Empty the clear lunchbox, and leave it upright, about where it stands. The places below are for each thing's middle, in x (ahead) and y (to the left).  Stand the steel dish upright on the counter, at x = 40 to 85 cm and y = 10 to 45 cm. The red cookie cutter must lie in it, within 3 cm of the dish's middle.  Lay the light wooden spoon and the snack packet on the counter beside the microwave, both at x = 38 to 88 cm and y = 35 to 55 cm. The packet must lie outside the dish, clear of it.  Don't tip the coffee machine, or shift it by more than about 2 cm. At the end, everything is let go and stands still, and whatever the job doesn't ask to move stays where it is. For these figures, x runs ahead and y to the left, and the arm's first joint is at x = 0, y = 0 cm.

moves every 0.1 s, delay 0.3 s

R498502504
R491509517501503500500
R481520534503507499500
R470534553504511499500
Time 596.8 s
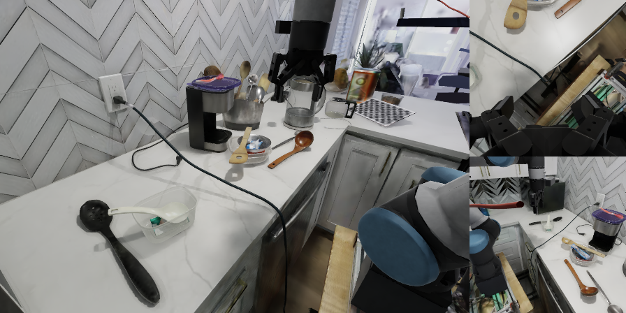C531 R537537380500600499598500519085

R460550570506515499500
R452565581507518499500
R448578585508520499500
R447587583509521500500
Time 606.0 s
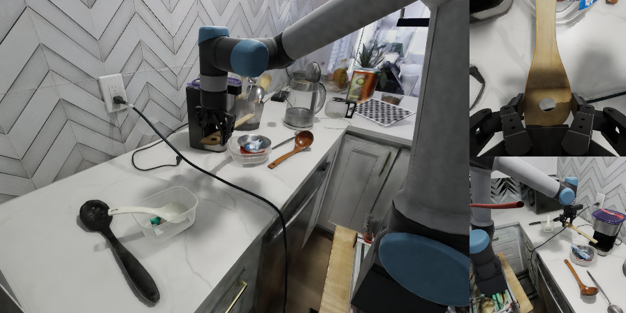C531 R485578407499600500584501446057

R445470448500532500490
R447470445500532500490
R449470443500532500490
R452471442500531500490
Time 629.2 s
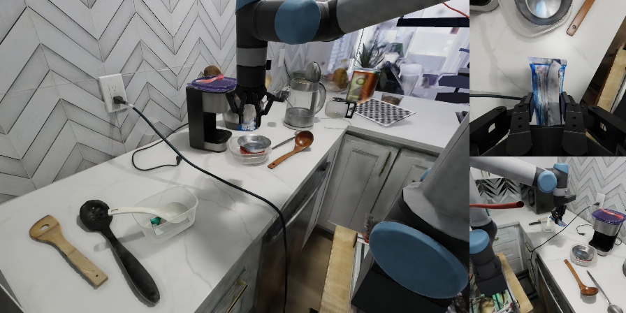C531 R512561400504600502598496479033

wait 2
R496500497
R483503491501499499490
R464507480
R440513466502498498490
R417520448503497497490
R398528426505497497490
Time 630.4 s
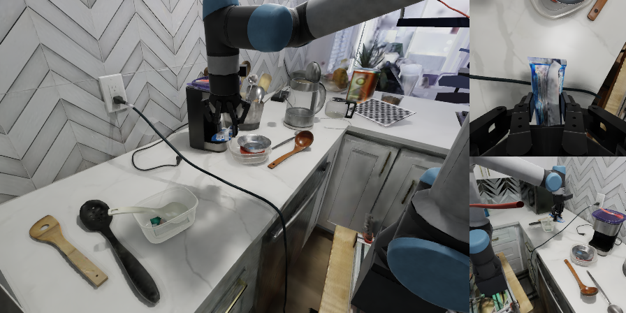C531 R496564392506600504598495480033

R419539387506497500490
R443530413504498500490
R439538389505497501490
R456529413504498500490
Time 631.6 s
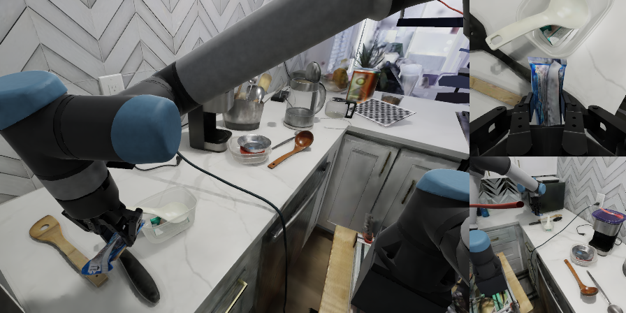C531 R447590318505598517599497486033

R499514461
R500508479
R501504490
R501502495
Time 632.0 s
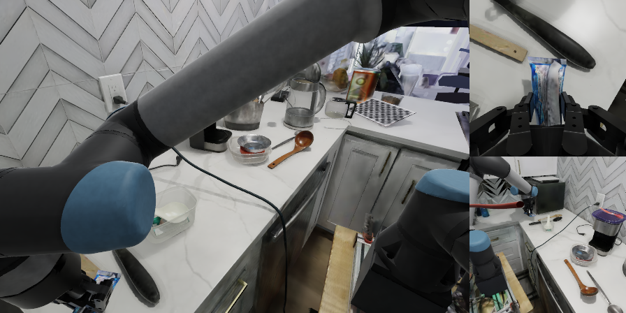C531 R443597296503598520599500488033

R501501497
hold
hold
hold
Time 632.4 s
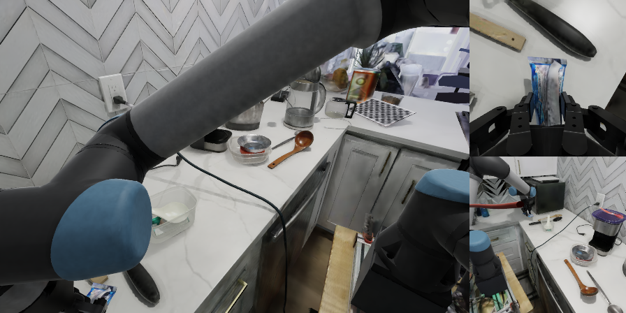C531 R443599292502598520599500488033

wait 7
R500505501
R500511501
R500517501
R500521501
R500524500
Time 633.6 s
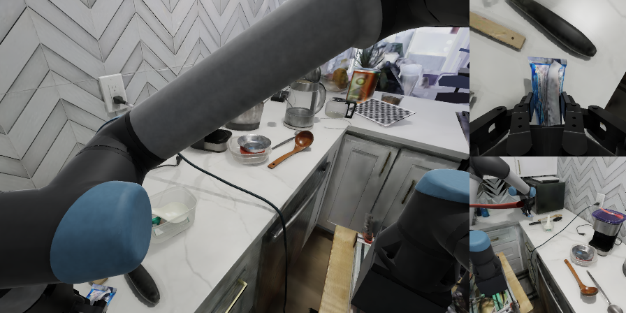C531 R443599292502598521599500488033

R501525500
R501525500
R501525500
R501522500
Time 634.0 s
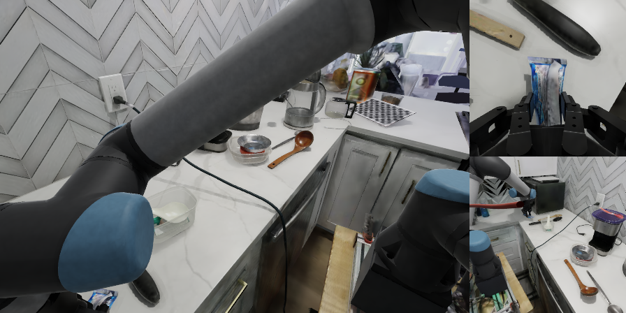C531 R443603292502598521599501488033

R501519500
R501514500
R501511500
R501508500500500499525
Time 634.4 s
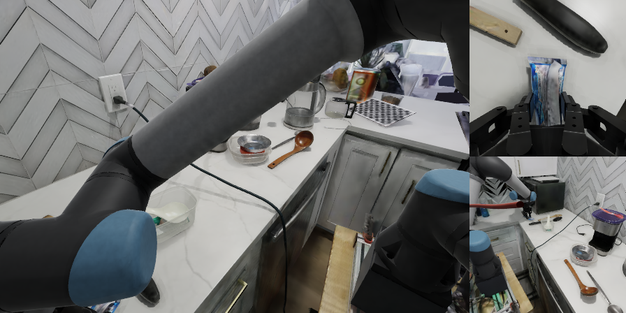C531 R443608292502598521599501488033

R501506500500500499525
R501505500500500499525
R501504500500500500525
R501503500500500500525
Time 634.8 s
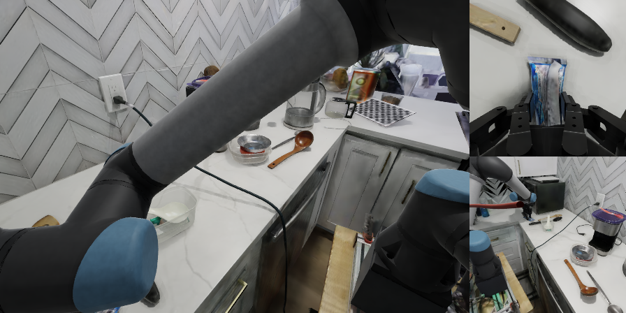C531 R443610292502598521599501488033

R500502500500500500510
hold
hold
hold
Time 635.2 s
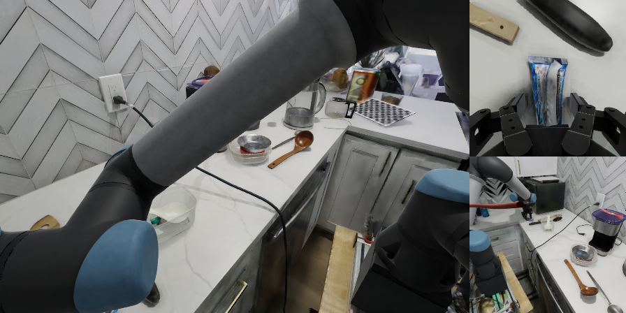C531 R443611292502598521599500488058

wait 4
R500493500
R500487500
R500482500
R499477500
R499474500
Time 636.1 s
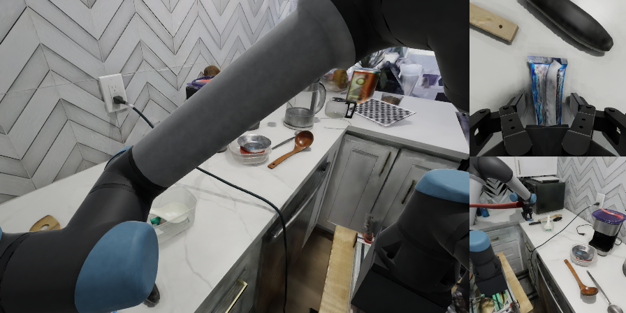C531 R443612292503598521599500488058

R498472500
R498471499
R498471499
R498477499
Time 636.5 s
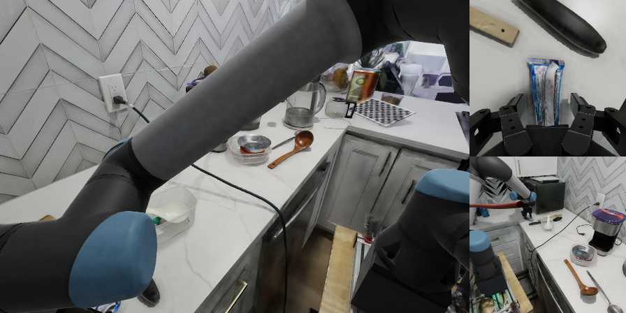C531 R444608292503598521599499488058

R498482500
R498488500
R498491500
R498493499
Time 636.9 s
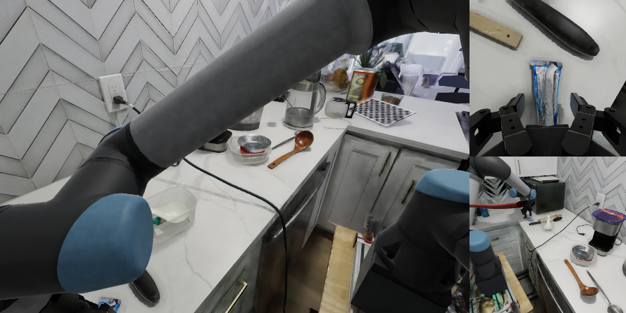C531 R444603292503598521599499488058

R498494499
R499495499
R499496500
R500498500
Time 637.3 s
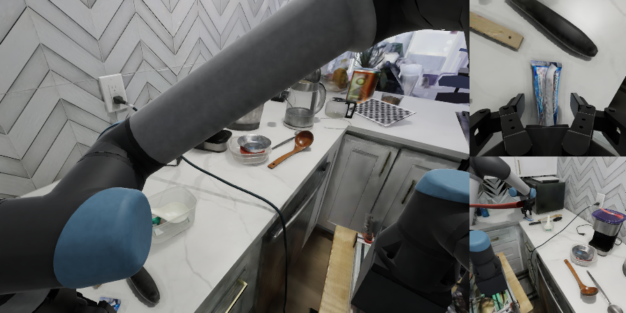C531 R444601292503598521599499488058

hold
hold
hold
hold
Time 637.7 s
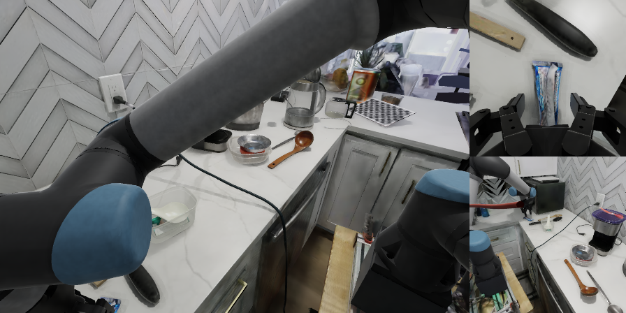C531 R443600292502598521599500488058

hold
R501500505501502500500
R502497518502507501500
R505491539504515502500
R509485564506526503500
R514478588509536505500
R522473608511544506500
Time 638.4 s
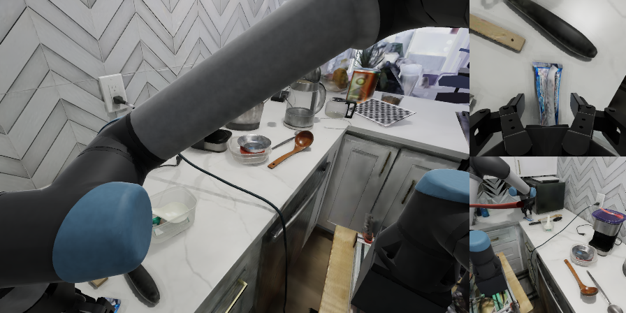C531 R443599293502598521599501486058

R531469622514551508500
R527475597511541506500
R535473602512544507500
R542472604513546507500
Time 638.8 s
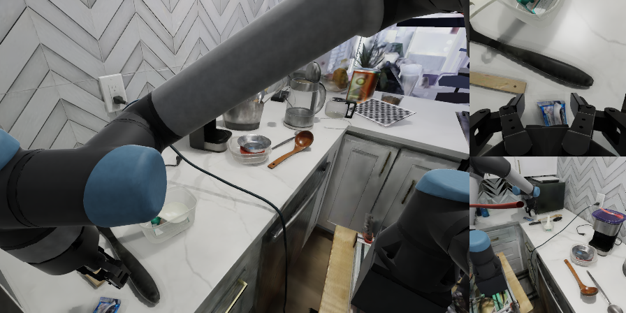C531 R446595312505596526592506460058

R552470611515550508500
R559469612517552509500
R548476586513540507500
R549478578513538507500
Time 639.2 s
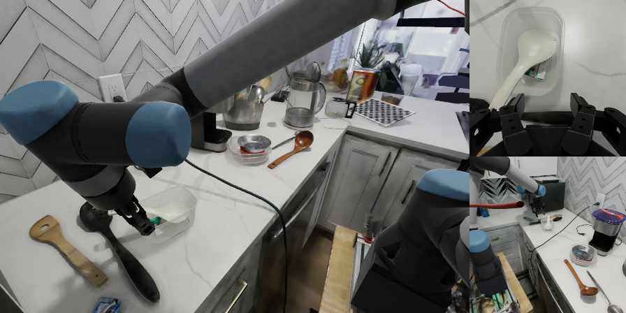C531 R453589334510594532573515434058

R546480567512534506500
R543482559511531505500
R536486546509524504500
R525491531506516503500
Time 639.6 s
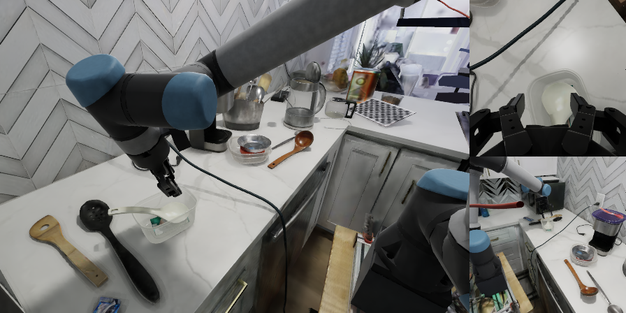C531 R467581360518590539538530413058

R516495518504510502500
R509498510502505501500
R505499505
R503500503
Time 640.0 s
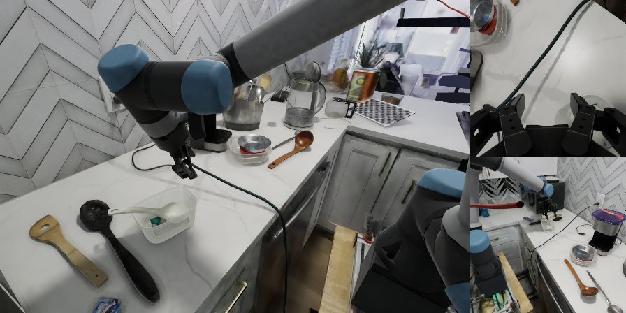C531 R475578371523588541519538409058

R502500502
hold
hold
hold
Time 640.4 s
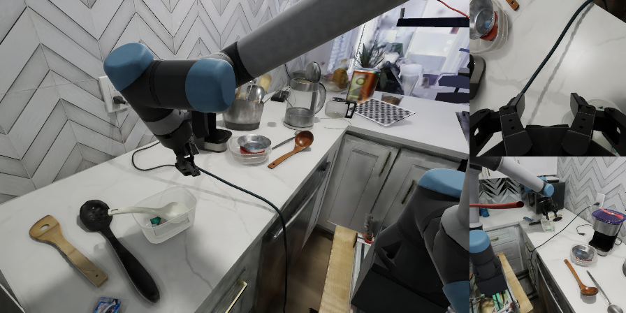C531 R477577373524588542515539409058

hold
R501502508501503500500
R506505531505512502500
R516511564510525505500
R528517598516539507500
R543521625522550509500
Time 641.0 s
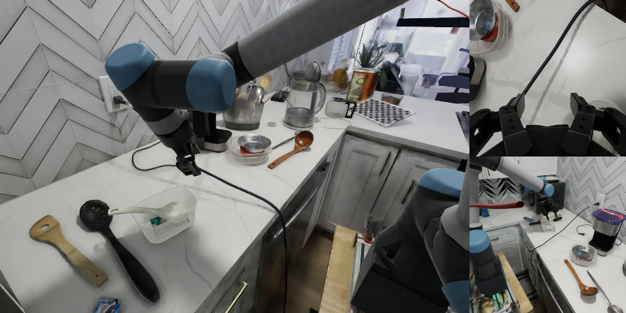C531 R477577374525587542514540409058

R538518604518542508500
R549519611521545508500
R556519608522545508500
R560519604522543507500
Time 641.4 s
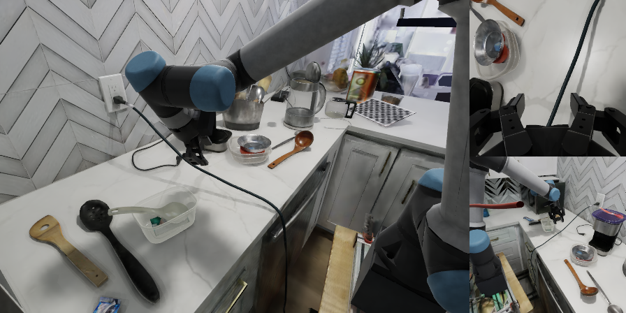C531 R482580390531585544492548413058

R553516586519536506500
R538512559513525504500
R523508535508515502500
R512505518504508501500
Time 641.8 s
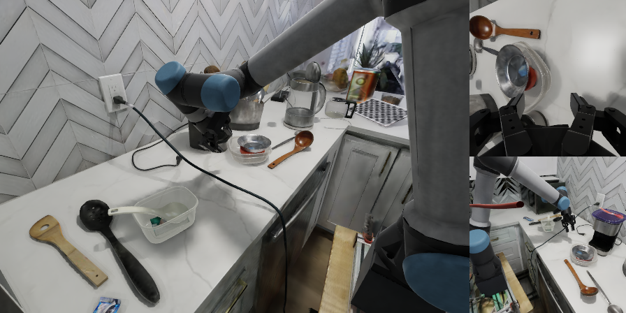C531 R497584420544578544455562436058

R505504509502504500500
R501503505
R499502503
R499502501
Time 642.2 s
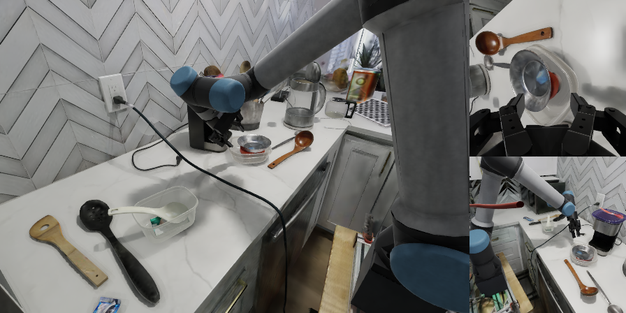C531 R504586430549576544444565449058

hold
hold
hold
hold
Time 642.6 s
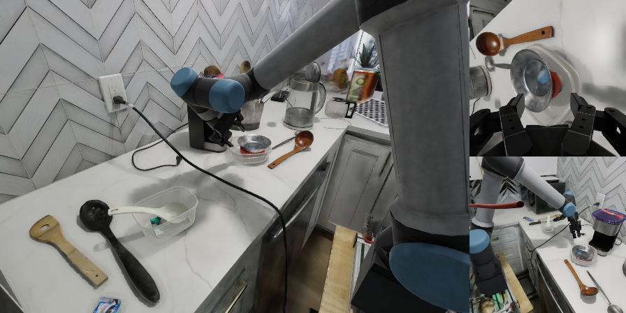C531 R505587432550575543443566451058

hold
R502504501499499500460
R504509503500499500460
R507514504500499500460
R509518506
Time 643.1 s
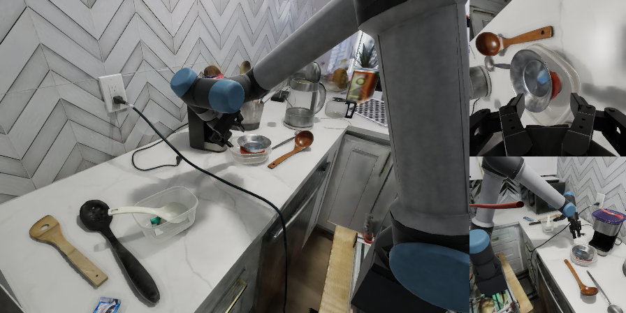C531 R505587432550575543443566451058

R510519507500500500467
R511520508500500500482
R512519508
R513519509
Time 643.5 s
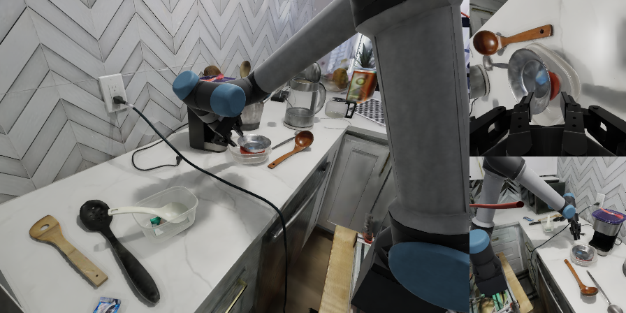C531 R505589432549575544444566450034

R513518509
R512518509
R511515508
R509513506
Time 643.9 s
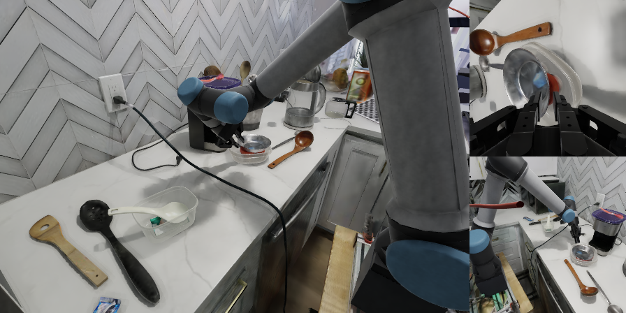C531 R508594435549575544444566450016

R507510504
R506507503
R505505502500501500484
R504503501500501500484
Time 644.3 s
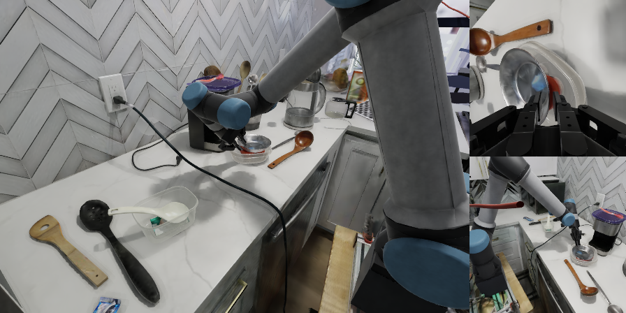C531 R510597437549575544444566450016

R503502501499501500484
R502502500
R502502500499500500493
hold
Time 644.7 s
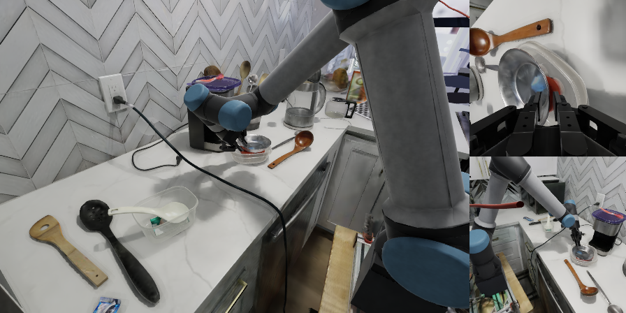C531 R511598437549575544443566450016

hold
hold
hold
hold
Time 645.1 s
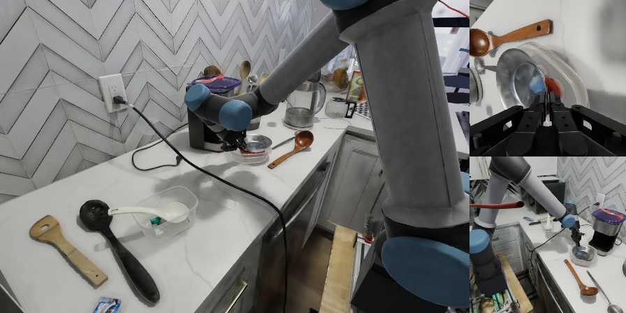C531 R511599437549576543443566450004

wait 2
R500495499
R500490499
R500486499
R500482500
R499479501
R498476501
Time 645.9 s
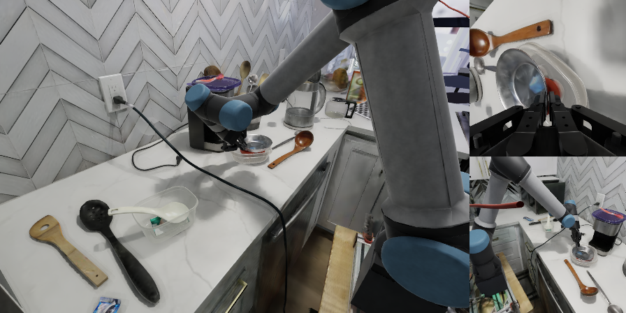C531 R512599437549576543443565450004

R498475502
R498475502
R498479502
R498484502
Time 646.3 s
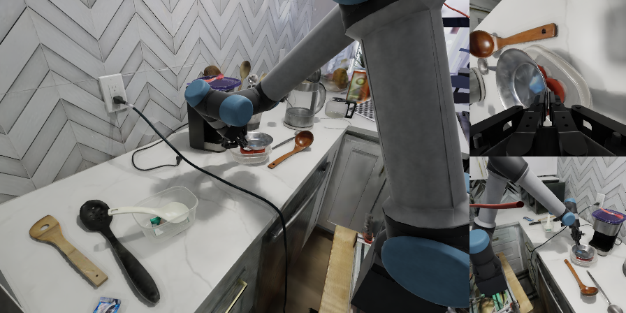C531 R512595437550576542444565449004

R498488502
R498491502
R498493502
R498494502
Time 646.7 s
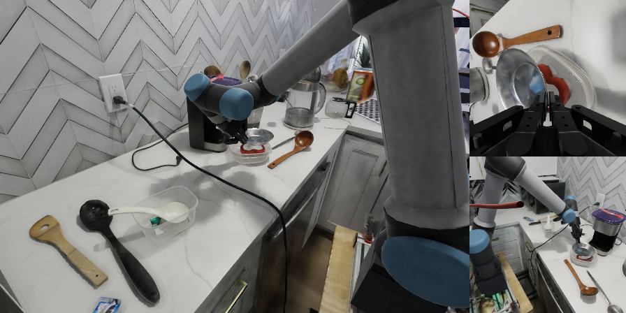C531 R512591437550576542444565449004

R498496501
R499497501
hold
hold
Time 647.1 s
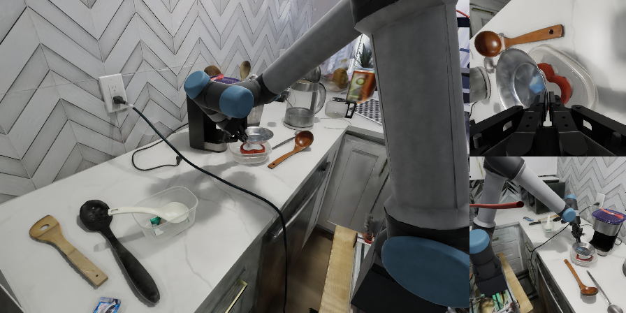C531 R512590437549576543443565450004

hold
hold
hold
hold
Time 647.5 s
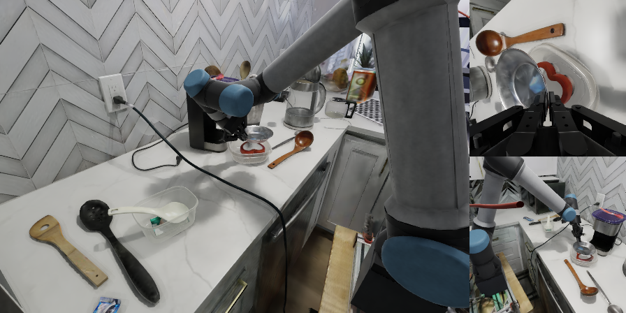C531 R511589437549576543443565450004

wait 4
R490499492500499501496
R463493470499496502496
R428483436498492505496
R395470394496488507496
R409472405496489506496
R433477426497492505496
R428470401496491505496
R422460369495489506496
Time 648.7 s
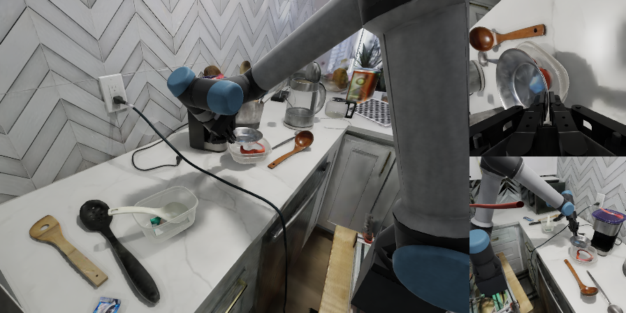C531 R497586425545578544444563446004

R435465385496491505496
R453472410497493504496
R458468397496492504496
R463466390496492503496
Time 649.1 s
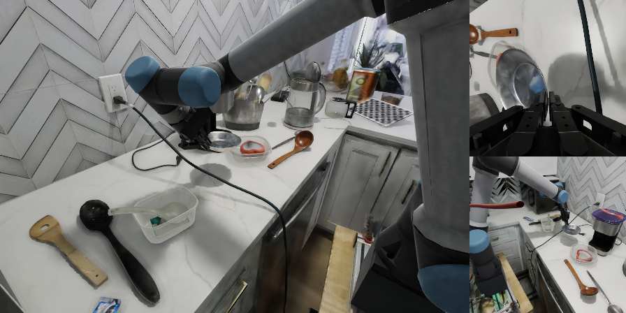C531 R478580401538581545446559440004

R471471408496493503496
R478474419497494502496
R487482447498496501496
R493487467
